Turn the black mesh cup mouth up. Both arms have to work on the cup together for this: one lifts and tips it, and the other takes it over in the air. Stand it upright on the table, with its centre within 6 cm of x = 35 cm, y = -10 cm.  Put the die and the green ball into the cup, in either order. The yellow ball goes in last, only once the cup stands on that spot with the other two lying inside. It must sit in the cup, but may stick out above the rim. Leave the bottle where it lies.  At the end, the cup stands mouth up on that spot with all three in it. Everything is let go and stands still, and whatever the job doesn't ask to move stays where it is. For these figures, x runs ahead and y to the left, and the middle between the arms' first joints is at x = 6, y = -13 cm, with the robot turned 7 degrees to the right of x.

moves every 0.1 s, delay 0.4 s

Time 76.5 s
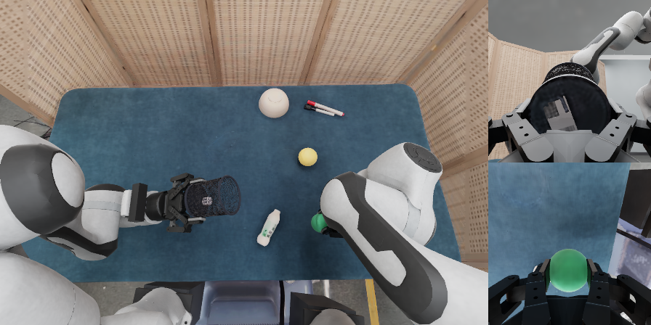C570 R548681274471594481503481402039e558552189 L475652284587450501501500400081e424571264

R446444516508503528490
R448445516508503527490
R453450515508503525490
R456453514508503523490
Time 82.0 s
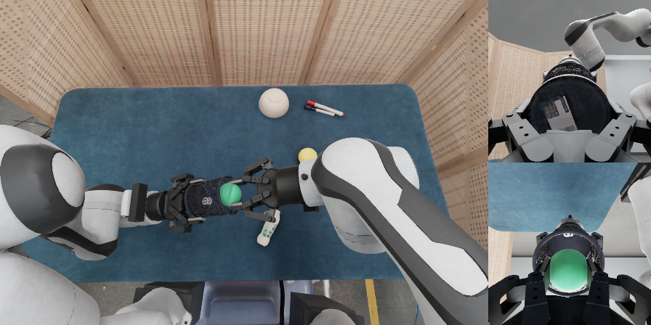C570 R491643284413550500501501400039e564554182 L475652284587450501501500400081e424571265

R512494506
R513494511
R511494515
R508497518
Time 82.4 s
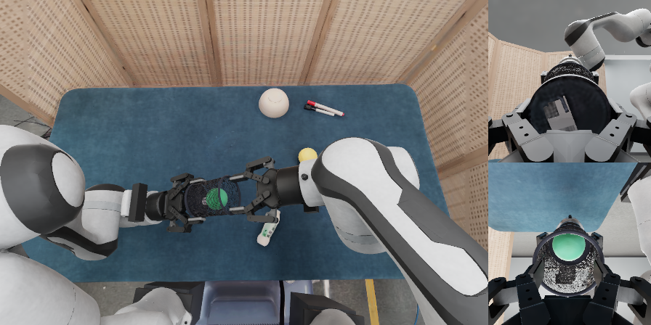C570 R491643284413550500501501400058e564554182 L475652284587450501501500400081e424571265

R505499521
R501504522499497498500
R498508523498497498500
R494513521498497498500
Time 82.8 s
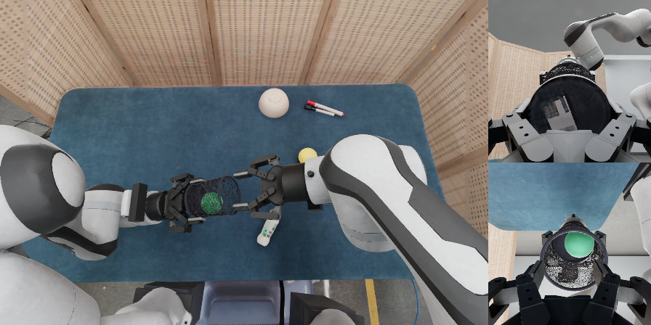C570 R493641286413549502499501400058e563554181 L475652284587450501501500400081e424571265

R491515518498497498500
R491514514499497498500
R489513512500497498500
R487512511500497498500
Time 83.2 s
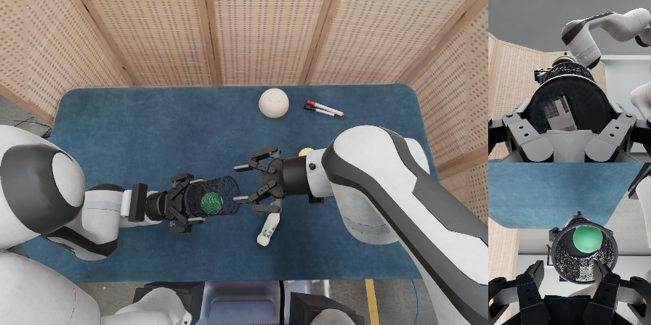C570 R493639290413548503498502400058e563553183 L475652284587450501501500400081e424571265

R486512511
R487511512
R487512513
R487512514
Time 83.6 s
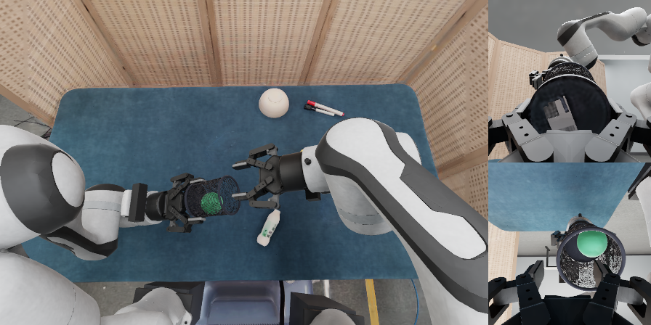C570 R492641291413549501499500400058e562553188 L475652284587450501501500400081e424571265

R488511514
R490510514
R492509513
R493508513
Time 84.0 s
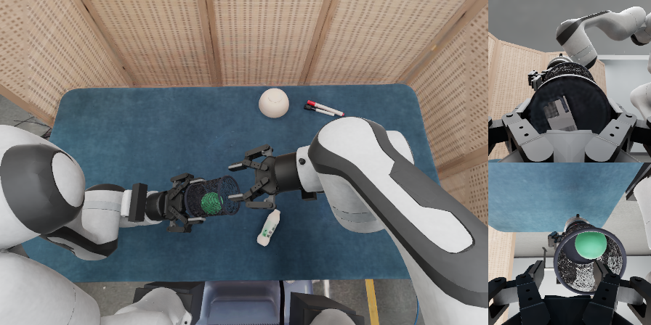C570 R490642291413549499501499400058e561552189 L475652284587450501501500400081e424571265

R493508513
R494508511
R496507508
R498504505
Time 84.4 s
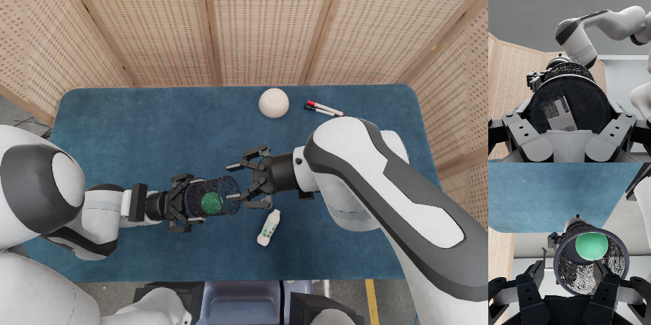C570 R489643291413550499501499400058e561552191 L475652284587450501501500400081e424571265

R501501503
R502498501
R502496499
R502496498
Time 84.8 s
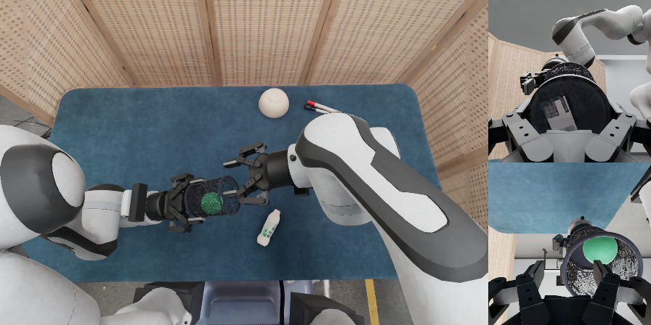C570 R487645294414551499501500400058e560552194 L475652284587450501501500400081e424571265

R501497497
R501497496
R501497496
R501497496
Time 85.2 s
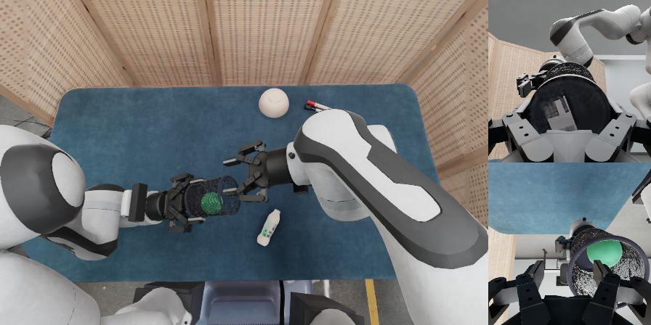C570 R487646295414551499501500400058e560552196 L475652284587450501501500400081e424571265

R501497496
R501498496
R501499496
R501501496
R501501497
R501501498
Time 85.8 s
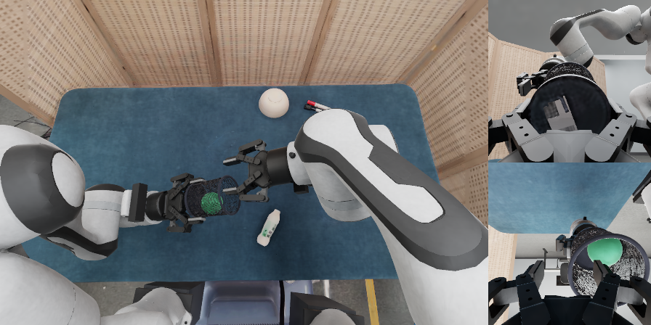C570 R487645295414550499501501400058e560552196 L475652284587450501501500400081e424571265

hold
hold
hold
hold
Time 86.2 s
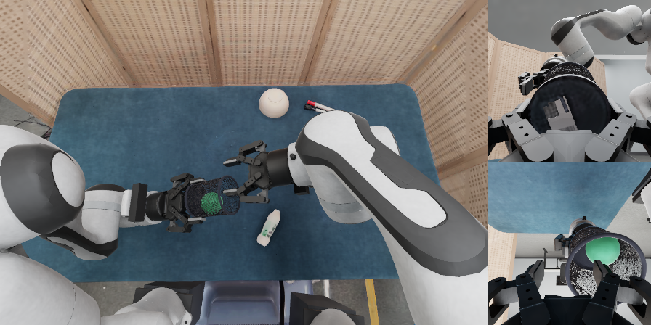C570 R487645294414550499501501400058e560552195 L475652284587450501501500400081e424571265

R499500500500500501460
R499500500500500501460
R499500500500500501460
R499500500500500500460
R499500500500500500475
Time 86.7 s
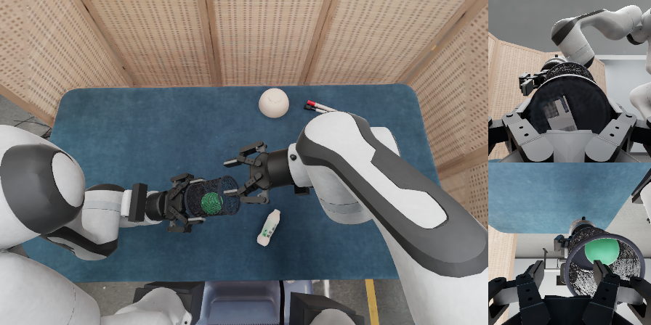C570 R487645294414550499501501400057e560552194 L475652284587450501501500400081e424571265

R500500500500500500484
R499501499500500500495
R499501499500500500495
R499501499500500500495
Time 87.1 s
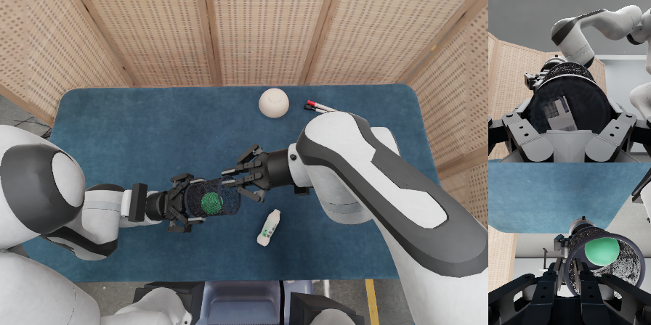C570 R487645294413550500501500400010e560552194 L475652284587450501501500400081e424571265

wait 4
L499500501500500500514
hold
L491505501
L482510501
R505497501 L470514500499500502500
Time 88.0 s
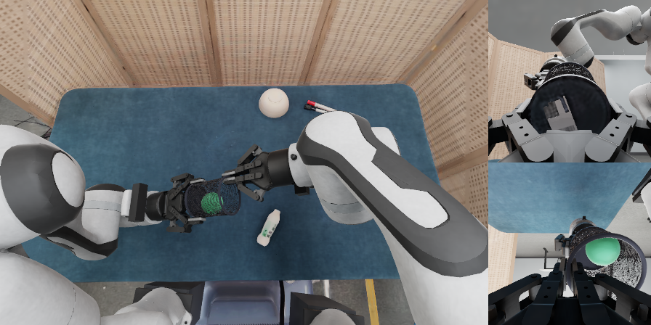C570 R487645294413550500501500400005e560552194 L475652284587450501501500400081e424571265

R511494501 L459517499499500504500
R516498500501499494495 L451511498500501507500
R521503498501499489495 L448504496500501511500
R519515496500499481495 L453497495500502512500
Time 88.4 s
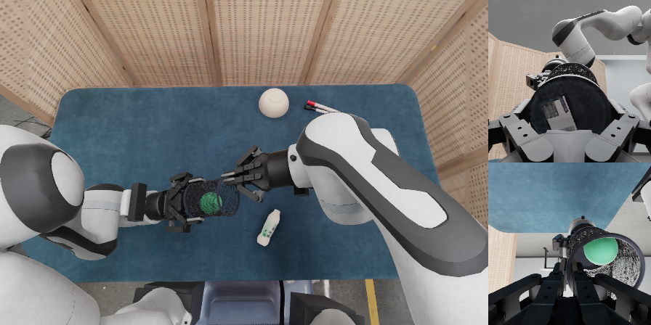C570 R487645294413550500500500400005e561552194 L474652284587450502502500400085e423572265

R515526496500501475495 L459492494500503513500
R509533496500501471495 L469489493500504513500
R505537495500501470495 L476488492500504513500
R505537496500501470495 L481489492500504512500
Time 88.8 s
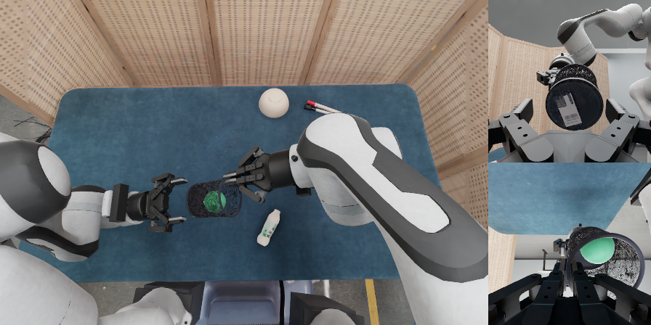C570 R489646293415553499502501400005e560552193 L461656285590456504504499400085e418573264

R506537499501501470495 L483491491500504511500
R506538501501501470495 L483492491500503511500
R505539503501501470495 L482493491500503511500
R504541505501501471495 L482494491500503511500
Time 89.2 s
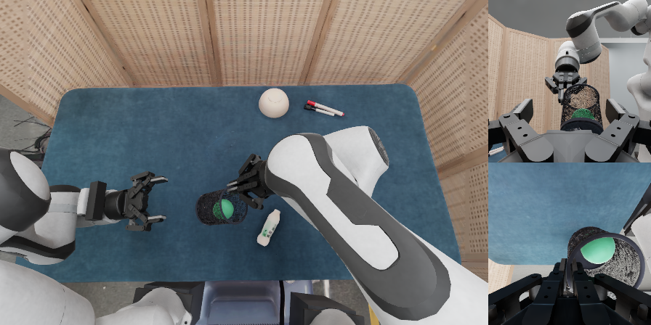C570 R490656290431572499502500400005e559552191 L451654286593463505504499400085e415569259

R503542507501501471495 L482493491500503511500
R502541509501501473495 L482493491500503510500
R500540510501501474495 L482493491500503510500
R497535513501501479495 L483494491499503510500
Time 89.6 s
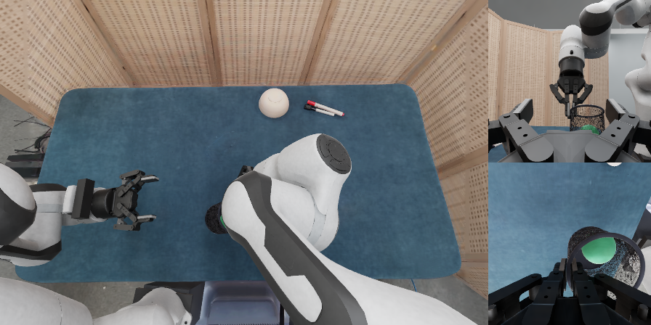C570 R490666286455589499502500400005e555552192 L446653286595470504504499400085e415566254

R494531515501501484495 L485494491499502510500
R493526517501501489495 L490495491499502508500
R493523518501501492495 L495496491500502506500
R493520519501501495495 L498497490500503505500
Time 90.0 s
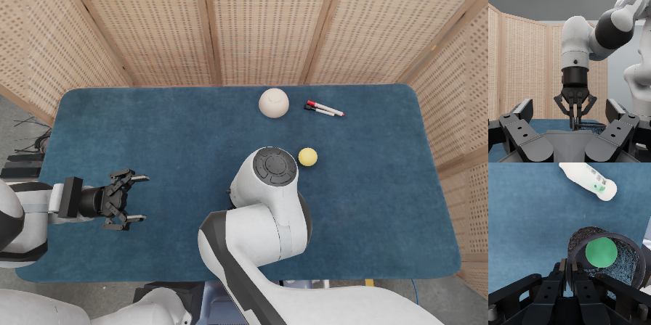C570 R492678283483598500503500400005e551552197 L440652286597476503503500400085e415564250

R493519518501501496495 L499499490499503505500
R493519518501501497495 L499499490499503505500
R493519517502501498495 L499499491499502505500
R492515517 L499497493500502504500
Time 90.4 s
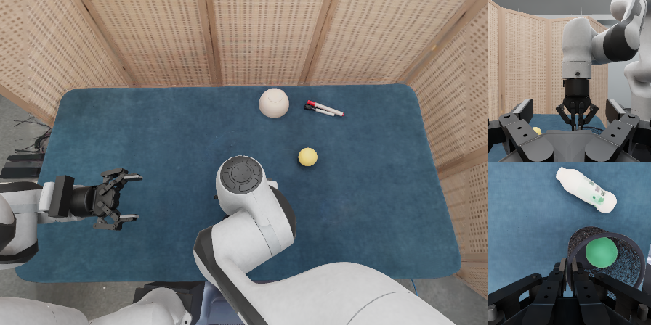C570 R492686282496600499502499400005e548553206 L437651286598479504504500400085e414563248

R492513517 L500496495
R493511516 L501497496
R493511517 L502499497
R494510517 L503501498
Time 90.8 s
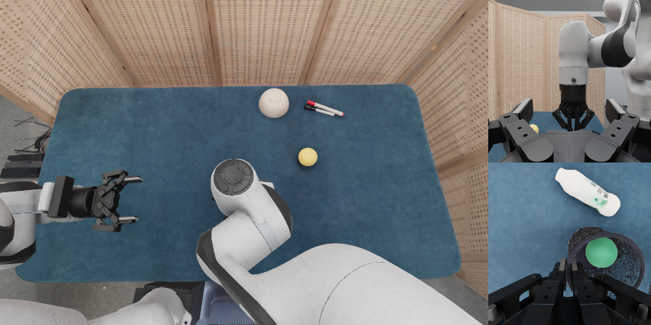C570 R492691283499600499502499400005e547554212 L437651284598482502502499400085e415562247

R494511517 L502502499
R494511516 L501502500
R494510516
R494508516 L499501502
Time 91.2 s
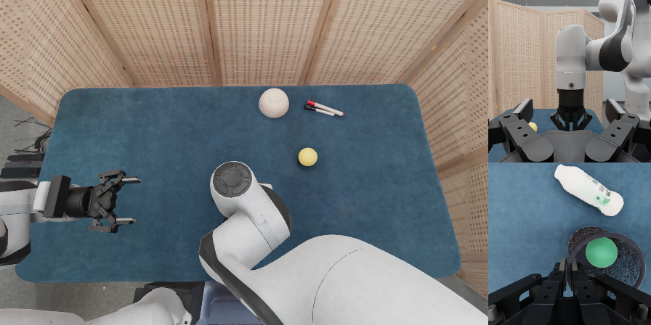C570 R492694282500600499502499400005e547555215 L437650283599484501501500400085e415561244

R494506517 L499501502
R495504517 L499501502
R495503517 L499501502
R495502517 L499501502
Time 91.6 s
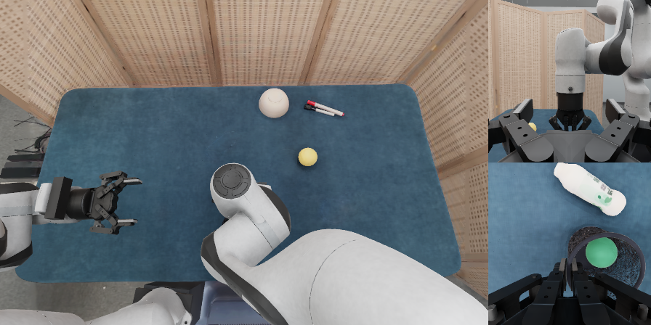C570 R492697282500600499502499400005e546555217 L438650283599484501501499400085e416560244

R495502517 L499501502
R495503515 L499501502
R496503511 L499501502
R497503506 L499501502
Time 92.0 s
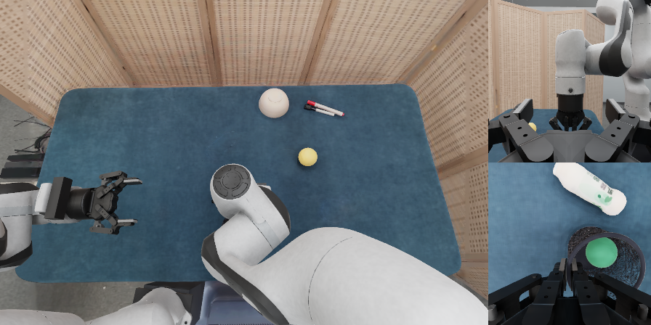C570 R492697283500600499502499400005e546555218 L438650283599484501501499400085e416560244

R499501501 L499501502
L499501502
R501499497 L499501502
R501500497
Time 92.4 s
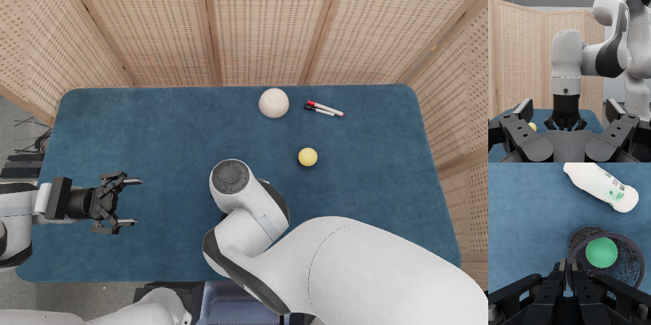C570 R491698287499600501501501400005e546556221 L437650283599484501501499400085e416560244

R501500497
R501500497
R501500497
R501500497
R501500497
R501500497
R501500497
